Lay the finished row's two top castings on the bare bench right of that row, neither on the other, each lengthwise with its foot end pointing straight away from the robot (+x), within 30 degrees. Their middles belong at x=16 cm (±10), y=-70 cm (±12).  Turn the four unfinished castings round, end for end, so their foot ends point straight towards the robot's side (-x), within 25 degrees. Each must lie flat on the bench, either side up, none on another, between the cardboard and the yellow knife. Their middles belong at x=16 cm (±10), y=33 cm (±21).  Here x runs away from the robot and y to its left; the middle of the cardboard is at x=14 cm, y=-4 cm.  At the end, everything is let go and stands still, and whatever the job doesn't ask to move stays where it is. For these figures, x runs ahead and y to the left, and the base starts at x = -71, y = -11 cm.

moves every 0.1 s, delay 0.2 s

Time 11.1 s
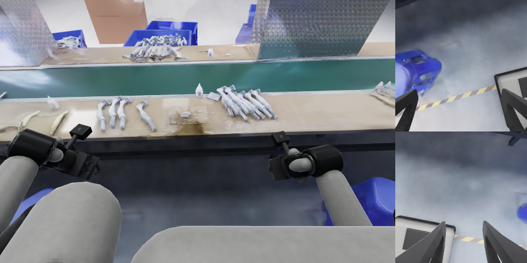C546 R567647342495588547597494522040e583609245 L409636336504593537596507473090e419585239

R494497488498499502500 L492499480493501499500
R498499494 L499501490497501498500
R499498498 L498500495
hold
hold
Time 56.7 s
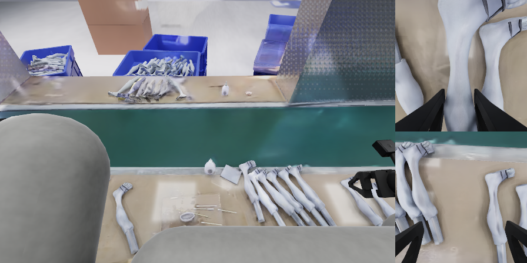C546 R625632323497588547600499507088e605589223 L394655327499599515600500508031e412549263

L498497500
L498497500
L499497500
L499497501
L499498501
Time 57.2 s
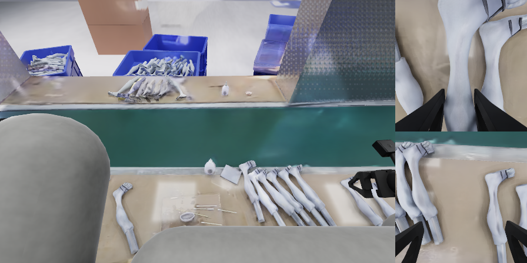C546 R625632323497588547600499507088e605589223 L394655326499599514600500509031e412548263

hold
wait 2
L500498499500504500490
L501497498500509500490
L500495496500520500490
L499494494500528500490
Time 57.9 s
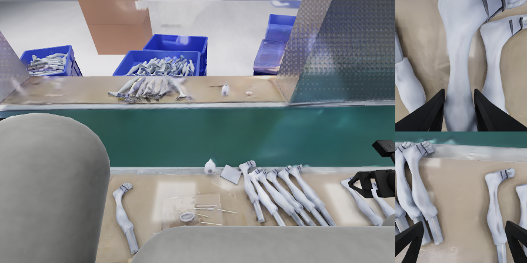C546 R625632323497588547600499507088e605589223 L394654326499599514600501506031e412547263

L498494492501535500490
L498496491501539500490
L499499488499540500490
L500501485498540500490
L502502485499541499490
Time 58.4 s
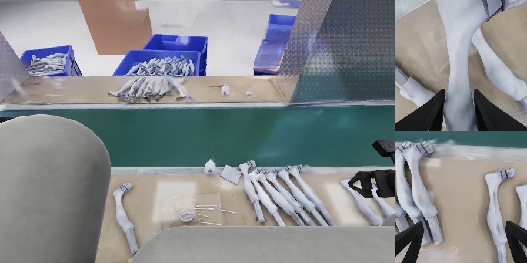C546 R625632323497588547600499507088e605589223 L393652324505599513587502451031e411541259

L501501485499541499490
L500502484498541500490
L497502484498541501490
L498500485499541500490
L499501484498541500490
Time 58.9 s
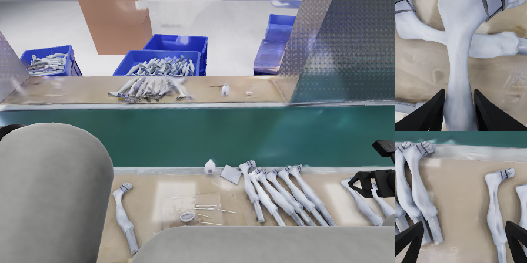C546 R625632323497588547600499507088e605589223 L395652319512599506530502405031e410539257

L499502483498541500490
L501503485498540500490
L504504485498540499490
L504504487499540498490
L503504487499541499490
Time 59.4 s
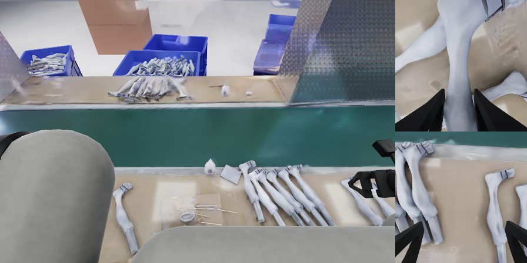C546 R625632323497588547600499507088e605589223 L393651313510599495458500409031e410543258

L503504486499541499490
L505504485498538499490
L506504487498536498490
L504511488498527499490e500520492
L503518489498518499490
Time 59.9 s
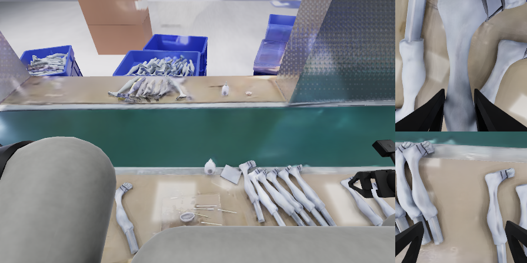C546 R625632323497588547600499507088e605589223 L392652309503599490408499460031e410550258

L506529487497509498490
L507535487496503498490
L506529494
L505521496
L503511501
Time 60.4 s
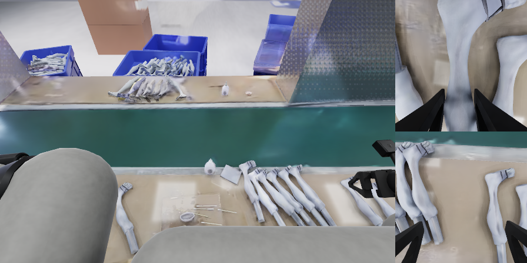C546 R625632323497588547600499507088e605589223 L393662306501599488402499482031e412561256

L500505502
L500502500500500500525
L501501499500500500525e500494505
L501501497499500500523e500494504
L498498499499500500505
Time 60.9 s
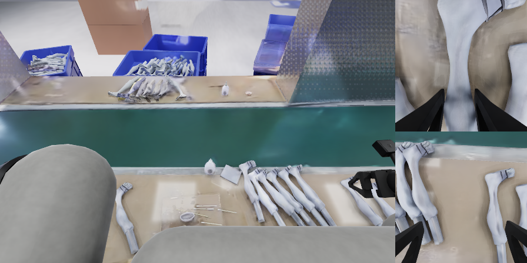C546 R625632323497588547600499507088e605589223 L394667306502599488402499482041e414566258

L496497502
L498498500
L502501498
L502501498
hold
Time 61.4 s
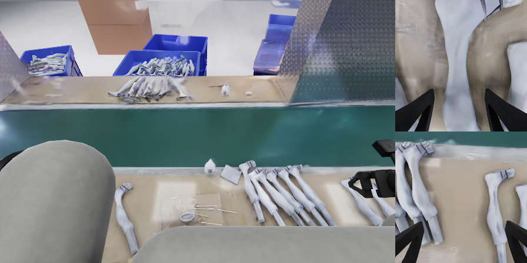C546 R625632323497588547600499507088e605589223 L393667306501599488402499483055e414565259

L501500498
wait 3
L500495499
L500492500
L498483500
L498476500
L497468499
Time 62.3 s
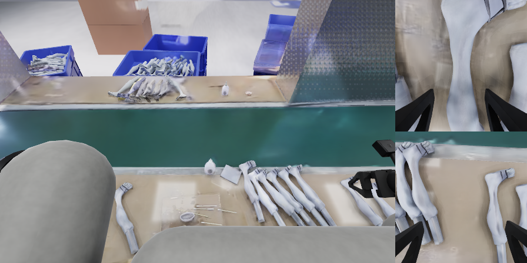C546 R625632323497588547600499507088e605589223 L394665306503599488402501482055e413563259

L497463498499499502500
L510471499497497501500
L521481501495495501500
L544493503492492499500
L555495508491490498500
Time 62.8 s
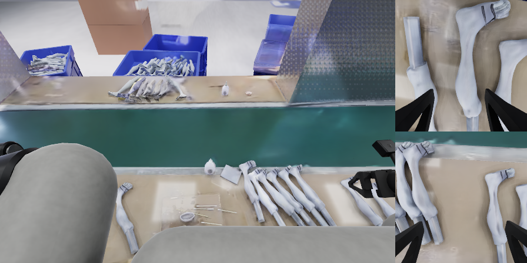C546 R625632323497588547600499507088e605589223 L397652306503599485402500478055e410551258

L563496512492488496500
L561496513492488497500
L552496514493489498500
L547495513494490497500
L531496509496492498500
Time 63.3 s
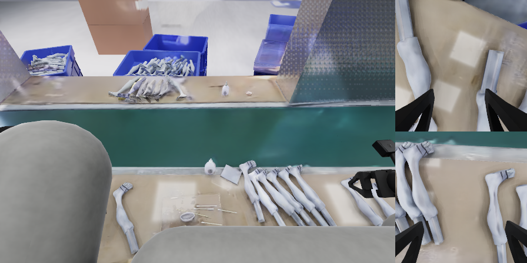C546 R625632323497588547600499507088e605589223 L427652306514594469408500460055e412551262

L519498506498495499500
L508498504
L502498502
L500498502
L500498502
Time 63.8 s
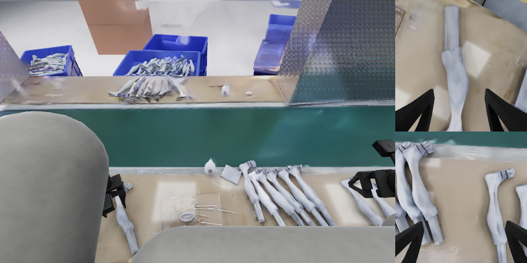C546 R625632323497588547600499507088e605589223 L439651309520592465413501451055e414553265

L500498502
L500498502
hold
hold
hold
L501506501
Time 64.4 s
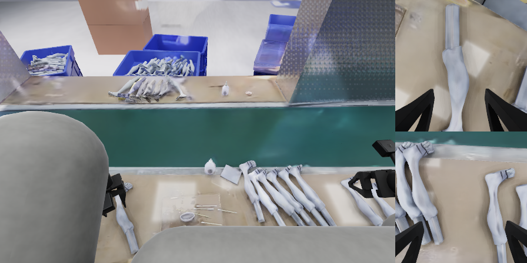C546 R625632323497588547600499507088e605589223 L439651309520592465413500451055e414553265

L501514501
L500525501499501500500
L499533498
L503531496
L505526495
L502516497
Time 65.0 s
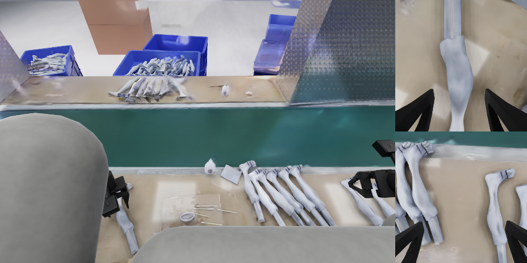C546 R625632323497588547600499507088e605589223 L438660311518592465413499451055e417561268

L501510497
L500505497500500500460
L499502497500500500460
L499501497500500500460
L499501497500501500469
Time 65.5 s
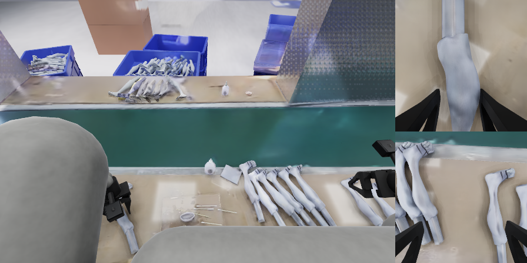C546 R625632323497588547600499507088e605589223 L439666311519592465413499451037e419567268

L499501497500501500470
L499501497500500500470
L499496497
L499491497
L498478500
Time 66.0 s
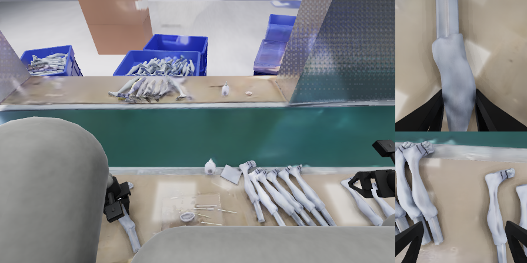C546 R625632323497588547600499507088e605589223 L439666311519592465412499452032e419566268

L498467502
L495465505
L493471506
L496484504
L499493501
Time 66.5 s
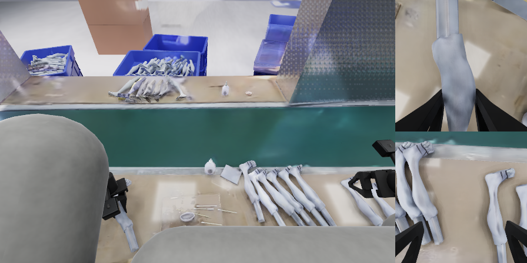C546 R625632323497588547600499507088e605589223 L440656310520592465412500452032e416558266

L499497501
L499497502
L499496502
L499497502
L499497502
L500498502
L500498501
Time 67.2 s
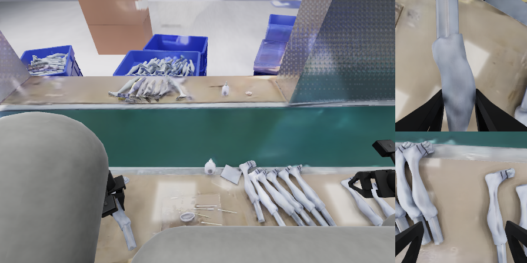C546 R625632323497588547600499507088e605589223 L439654310519592465412500452032e415555266

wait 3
L500498501500496500490
L500497501500493500490
L499495501500483500490
L498495502500475499490
L496496502500468499490
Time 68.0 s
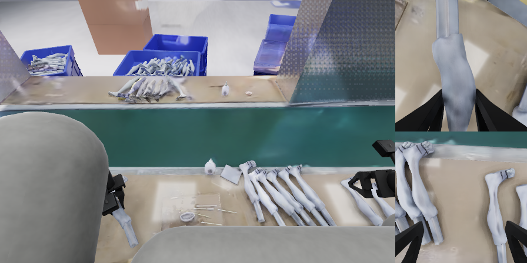C546 R625632323497588547600499507088e605589223 L439653311521592467417499444032e414553265

L495499501500463500490
L497501499499461500490
L496501499499462500490
L496499502500462500490
L496499502500462500490
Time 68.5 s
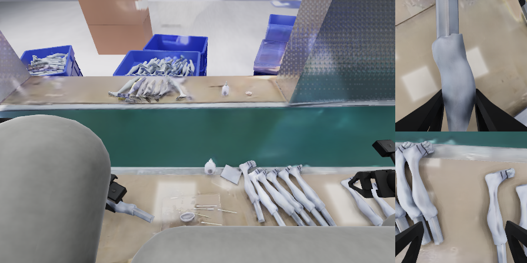C546 R625632323497588547600499507088e605589223 L439652313537592486465500406032e411543259

L496500502500462500490
L496500504501462501490
L497499504501461501490
L497499504501462500490
L495498506501462500490
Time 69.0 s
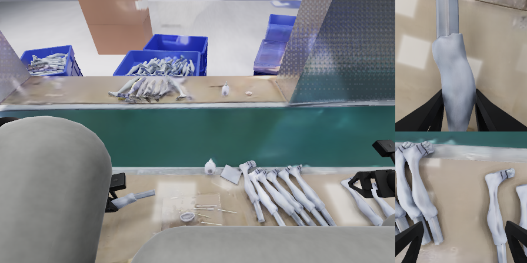C546 R625632323497588547600499507088e605589223 L437652314538591513534499406032e411536256

L495498506501462501490
L496498505500462501490
L497498505500462501490
L498499506501462501490
L500500505501462500490
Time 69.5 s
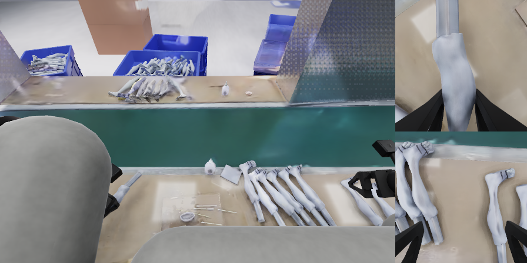C546 R625632323497588547600499507088e605589223 L435652316520591535587500450032e411535255

L500501503501466499490
L497501504502469501490
R501497499 L498495513502482503490e538469560
R501498500 L491491536508486507490e536478558
L482497539508488510490e531490549
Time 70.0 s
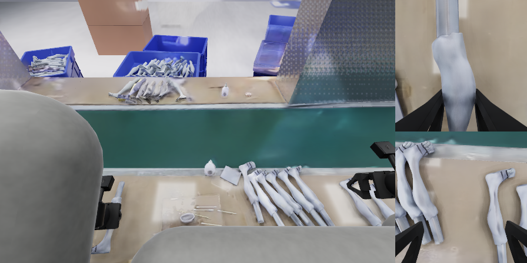C546 R624633323497589546600500507088e605589223 L437659308505594534600493505032e414539261

L486508531506494507490e520507531
L503518518504499501490
L506522502
L502522494
L500513499
